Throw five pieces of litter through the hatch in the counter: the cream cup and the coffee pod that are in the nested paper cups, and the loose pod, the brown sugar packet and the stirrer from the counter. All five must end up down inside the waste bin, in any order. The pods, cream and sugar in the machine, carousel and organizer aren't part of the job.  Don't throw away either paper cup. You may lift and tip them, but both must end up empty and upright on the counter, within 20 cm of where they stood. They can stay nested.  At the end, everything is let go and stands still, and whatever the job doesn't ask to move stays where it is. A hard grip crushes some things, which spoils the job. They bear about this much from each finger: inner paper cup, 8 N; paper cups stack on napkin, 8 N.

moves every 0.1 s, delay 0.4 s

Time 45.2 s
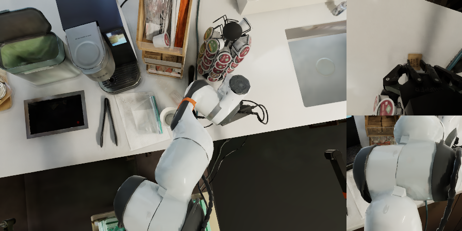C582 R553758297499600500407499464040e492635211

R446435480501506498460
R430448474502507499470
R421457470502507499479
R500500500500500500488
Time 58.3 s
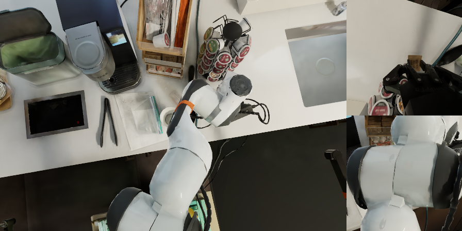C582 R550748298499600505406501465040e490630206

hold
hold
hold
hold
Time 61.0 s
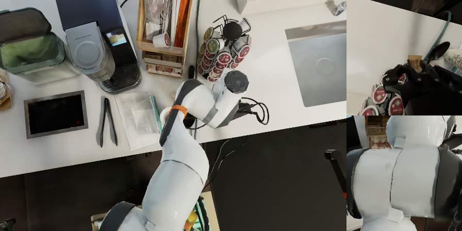C582 R543734297500600505406502467041e487624197

R414487479503507503490
R413495480503507502490
R413501481504508502490
R413505482505508502490
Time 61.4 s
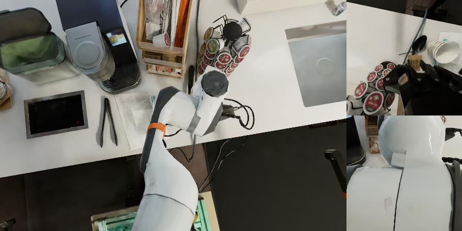C582 R524721294500600508404502471041e484617183

R413506483505508502490
R414506483505509502490
R415506485505509502490
R416506486505509502490
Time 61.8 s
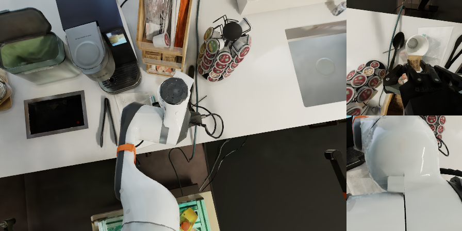C582 R497719290498600509403500477041e483613172

R416508489504508502490
R417510491504508502490
R417512495504508502490
R417516499503508501490
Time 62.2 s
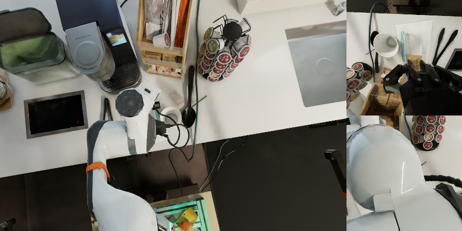C582 R469721286498599512401499485041e480612167

R417520504502507501490
R415523509502507501490
R414525516501507501490
R413527520501507501490
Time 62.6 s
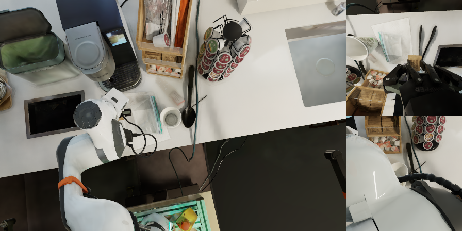C582 R443723282497599515400498492041e477612167

R411529523501507501490
R410530525501506502490
R409531526500506502490
R408532526500506502490
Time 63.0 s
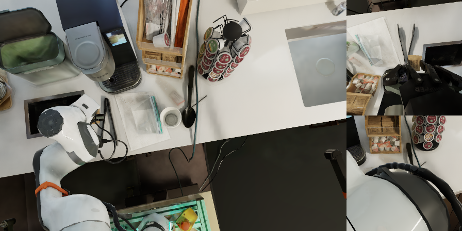C582 R418728281497599516400498497041e470614174

R414530525500506501490
R419529523500506501490
R438524520499505500490
R454518517499504499490
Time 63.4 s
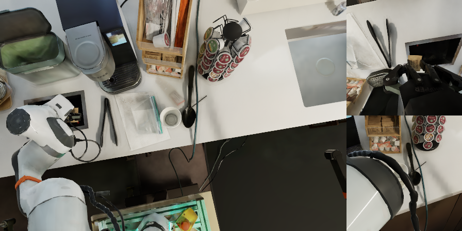C582 R393735284497599517400496502041e459620186

R474511515499503499490
R487506512
R494503509500501499524
R497502506500501499524
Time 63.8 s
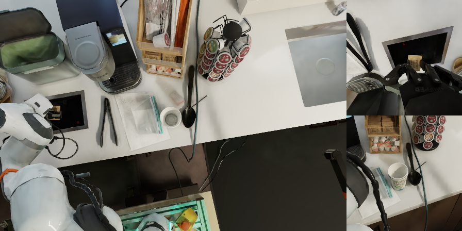C582 R371742287496598517400494507041e448629195

R498502505499501499524
R499503504499501499519
R499503504499501499510
R499504503
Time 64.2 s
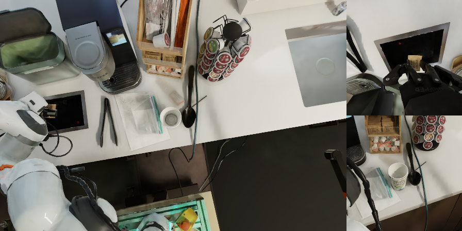C582 R366743290496598517400494508043e444633198

R499503502
hold
hold
hold
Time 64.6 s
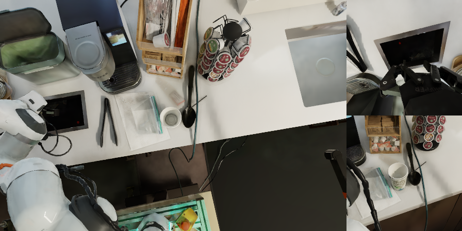C582 R366744290497599517400495508064e444633199

R500498499
hold
hold
hold
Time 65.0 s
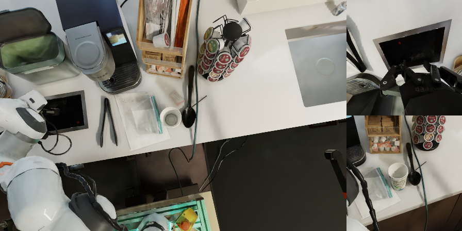C582 R366745291497599517400496509064e443634199

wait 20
R508499498
R516496497500501500500
R536490496500504501500
R553484494501506501500
R571479492501508502500
R581475490501508503500
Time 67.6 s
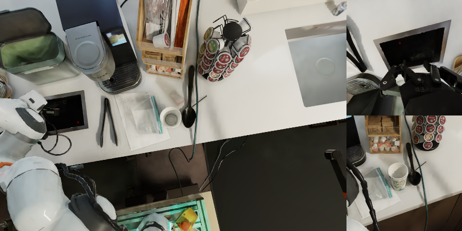C582 R367744291497599516401496509064e444633199

R586474488501508504500
R587473486502508504500
R587474486502508504500
R585475486502508504500
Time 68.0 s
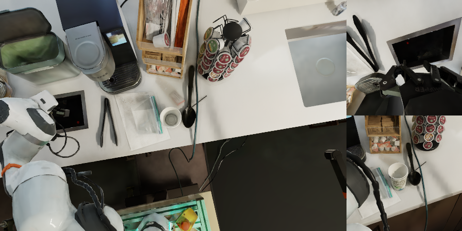C582 R381741290500599515401497516064e450627194

R584477489502508504500
R583478493502509504500
R583480498502509504500
R583482501502509504500
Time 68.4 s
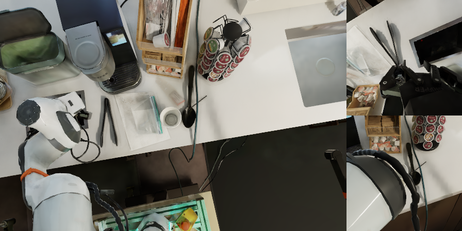C582 R408733287500599514404496527064e462619184

R583484505502510503500
R583485508501511503500
R583487512500511502500
R583489515499512502500
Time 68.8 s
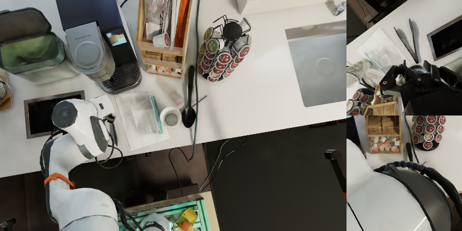C582 R434727284498599514408493538064e473614173

R584490518499512502500
R584491522499512502500
R584490526498512502500
R585490529498512501500
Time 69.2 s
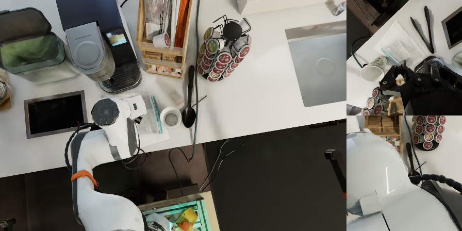C582 R460724285497599514414490550064e480612167

R585496533497512500470
R584502535497512499470
R581513537496510498472
R579521538496509497482
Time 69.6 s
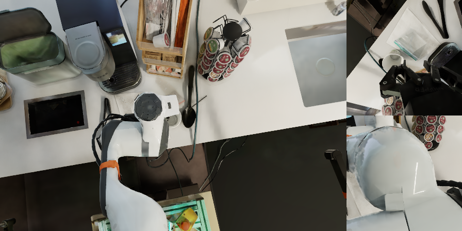C582 R485722287495599513422488562064e483613167

R577530539496508496491
R575536539495507496500
R567541537495506496500
R560544535496504496500
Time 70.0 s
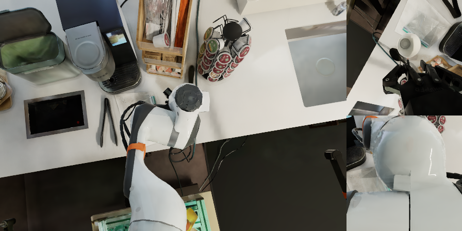C582 R508721291494599512432487572039e484614175

R544549531497502496500
R532552527498500496500
R522545524499499497500
R517538523501498497500
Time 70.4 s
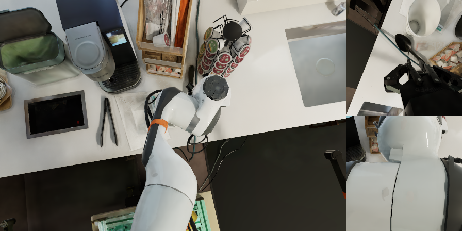C582 R527730297496600509439490578035e485619189

R513524521501498497500
R512513519502498497500
R511506517502498498500
R510503516503499498500
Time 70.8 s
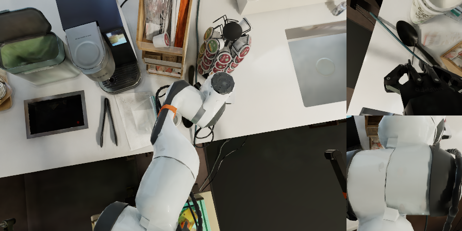C582 R535744299497600505441494580035e485626201

R510503515503499498500
R509504514502499498500
R508505512
R506505508
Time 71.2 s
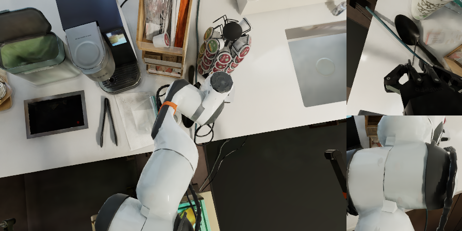C582 R535747301497600505440495580035e485628204

R504504505
R502502502
hold
R499498499
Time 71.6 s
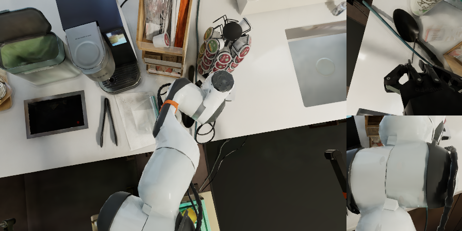C582 R537748303498600506440494580035e486629205

R499497499
R499498498
R499498498
R499498498
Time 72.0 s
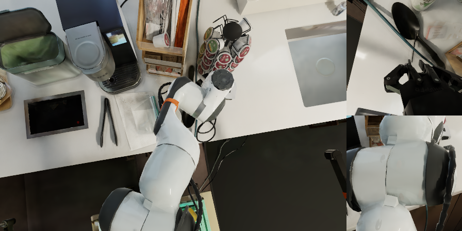C582 R538749305499600506439494579035e486631207

R499498498
R499498498
R499498498
R499498498
R499499497
R499499497
R499500497
R499500497
R499501497
R499501497
R499508497500500500487
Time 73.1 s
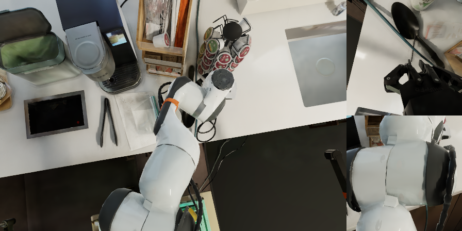C582 R538748305499600507439494579035e486630207

R500514497500499500487
R501516499500499500489
R501517502
R502518505
R503518507
R503519508
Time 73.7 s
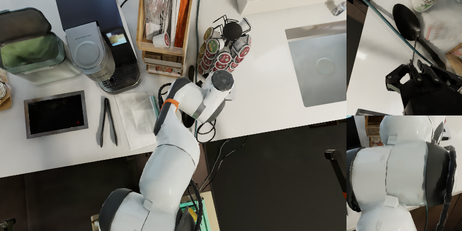C582 R538750303499600506439495579022e486630207

R504516508
R504515508
R504515508
R503515508
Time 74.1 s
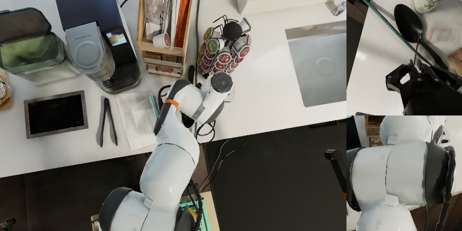C582 R537753302498600505439495579022e486631207

R503513508
R503511508
R503508508
R503507508
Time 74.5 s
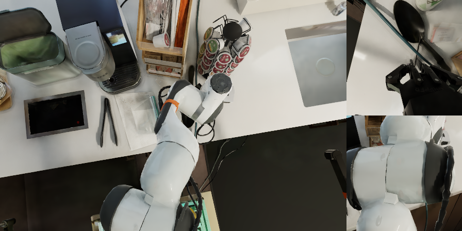C582 R537755302498600505439495579022e486632209

R503506507
R503504506
R502502504
R501500504
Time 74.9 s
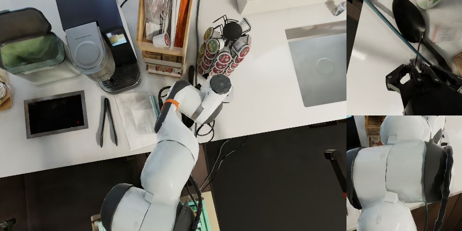C582 R537757303498600505439495579022e487633209

R501500503
R501500503
hold
hold
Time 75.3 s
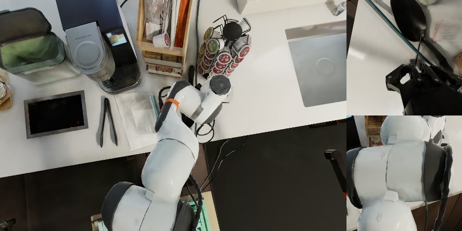C582 R538758303499600507439494579022e487633210

hold
hold
R499500498
R499500498499500500478
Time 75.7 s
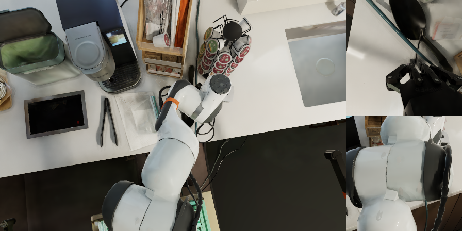C582 R538758304499600507439494579022e487634211

R499500498499500500478
R499500498499500500480
R499500498499500500489
R499500498
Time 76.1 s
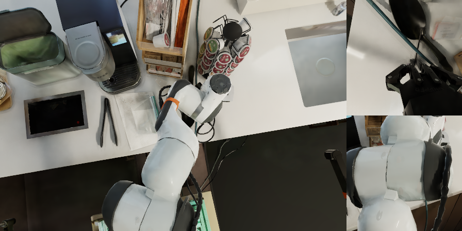C582 R538758305499600507439494579021e487634211

R499500498
R499500498
R499500498
R499500498
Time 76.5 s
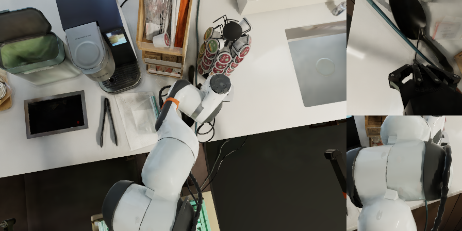C582 R538758305499600507439494579002e487634211

R499500498
hold
R505499503502500499497
R510498507505500498497
R517497511508500497497
R523497515511500496497
R528497514514500494497
R531497512517499493497
R534496509517499494497
R536494506516499495497
R527479503512499497497
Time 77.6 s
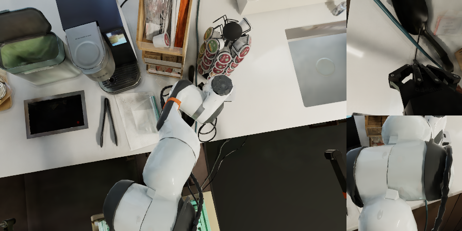C582 R542758307501599511439492579002e488634211

R518465502509499497497
R507452502506499498497
R501442502505499499497
R499454498503499499497
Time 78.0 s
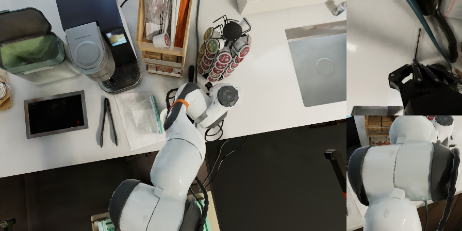C582 R551757310506597525437484576002e490634210

R499469495
R499484493
R499494493
R499497493
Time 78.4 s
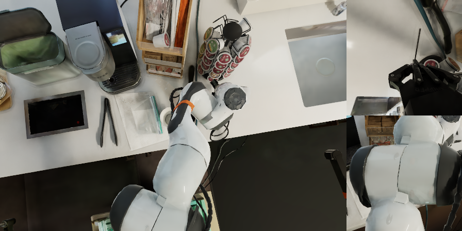C582 R555747311507595530436481575002e492632207

R500497493
R500496494
R500495495
R500495497
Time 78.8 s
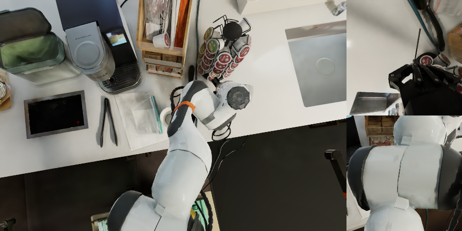C582 R555742312507595531436480574002e491629204

R500496499
hold
hold
R501501502
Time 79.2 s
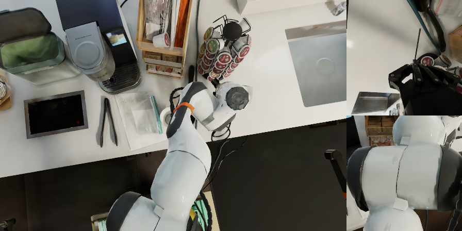C582 R555742310507595530436481575002e491629204

R501502502
R501501502
R501501502
R501501501
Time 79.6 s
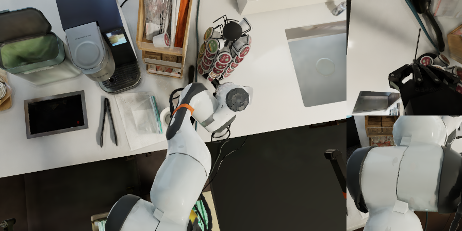C582 R554741310507595531437481575002e490628203

R501501501
R501501501
R501501501
R501501501
R501501501
R501501501
R501501501
R501501501
R499494499
R497487497
R491469492
R484452487
R469444480498500503497
R455443472495500506497
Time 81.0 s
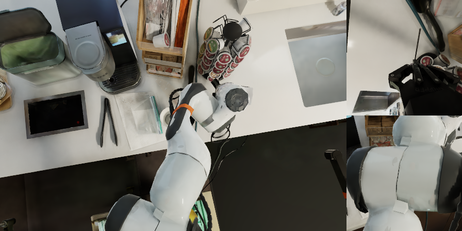C582 R554741310508595531436481575002e490628202

R438452467491499508497
R428462464488499510497
R421472464488499510497
R419479464488499509497
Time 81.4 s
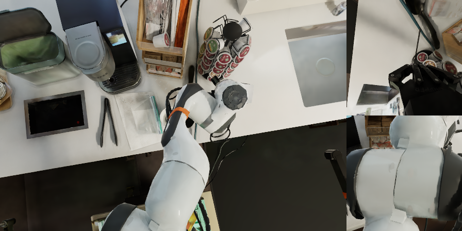C582 R552731309511595530436483575002e488624197

R417486466491499507497
R415491466493499506497
R413496467496498504497
R412500466497498503497
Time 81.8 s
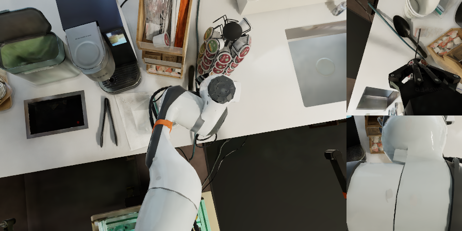C582 R533719303503598521437486576002e485618186

R412501466499498502497
R413502468
R415502470
R416502471502498502497
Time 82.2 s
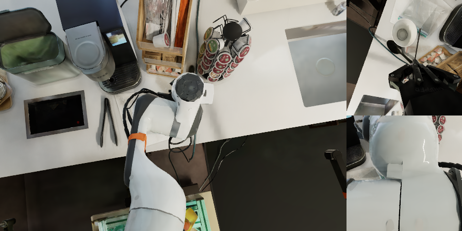C582 R508718298499599515437488576002e483615178

R417503473
R418504475
R420506478501499501497
R420508482501499500497
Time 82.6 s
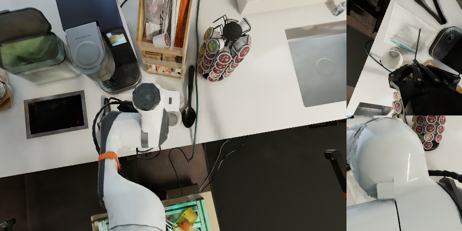C582 R481719292498599514435488575002e481613171

R421511487501498500497
R422514493
R422518499
R422521506500499500497
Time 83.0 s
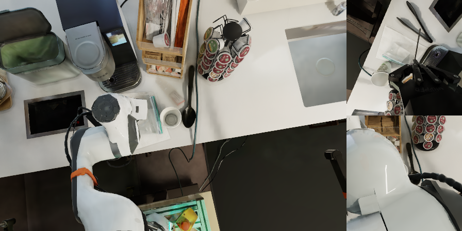C582 R455721287497599516434487574002e478613168

R420523513
R419525518500499499497
R418527523499499499497
R417529525499498499497
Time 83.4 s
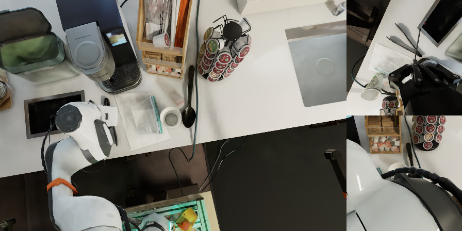C582 R431725283497599517433485573002e473613171

R416529527
R416530528
R422528526499499499497
R428526524
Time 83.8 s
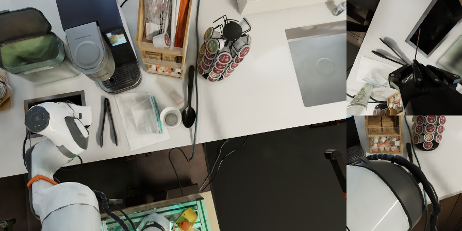C582 R407732286497598518431485571002e464617182

R446519520
R460513516
R478506512
R490500508
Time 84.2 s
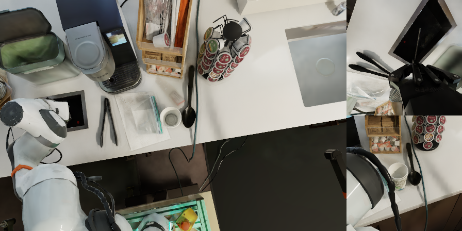C582 R384740292496598518430484570002e453626194

R497498504
R500496502
R501497500
R501497500
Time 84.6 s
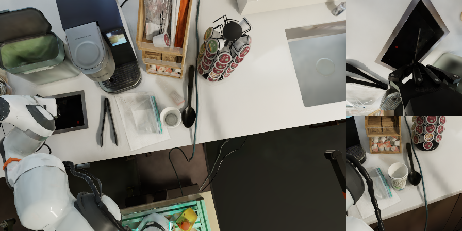C582 R372745296495598518430484569002e445633200

hold
hold
hold
R499501499
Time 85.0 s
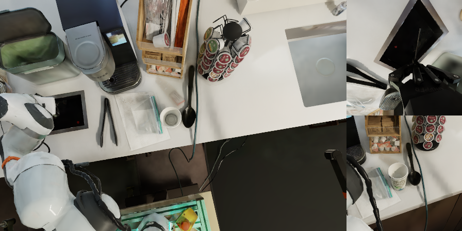C582 R371745296496598518430485570002e445634201

R499501499
hold
hold
hold
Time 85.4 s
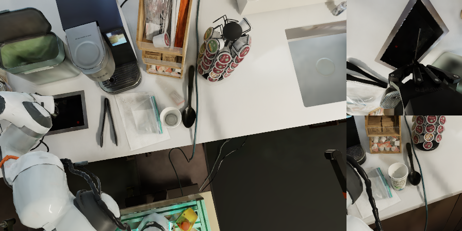C582 R371744297497599517430486570002e445634201

hold
R500500499500499500527
R500500499500499500527
R500500499500499500526
R500500499500499500518
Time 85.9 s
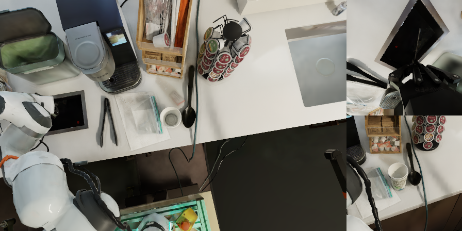C582 R371744297498599517430486570002e444635201

R500500499500499500509
hold
hold
hold
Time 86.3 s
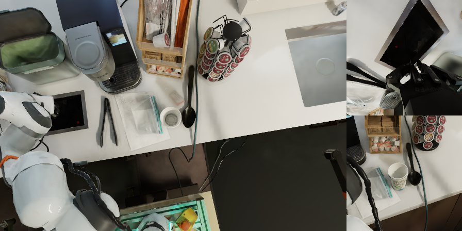C582 R371744297498599517430486570025e444635201

hold
hold
hold
hold
